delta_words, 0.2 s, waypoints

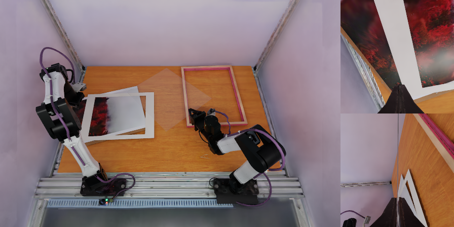R 111 841 507, -45 24 86, 17 97 -18, 1. L -466 837 533, -1 100 0, 98 0 -22, 0. Camera 967, 1 86 51, 100 -1 0

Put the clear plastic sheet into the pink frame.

R right 38 up 12 away 1 tipaway 3 cw 13 tipleft 2 close 1 L down 3 tipaway 0
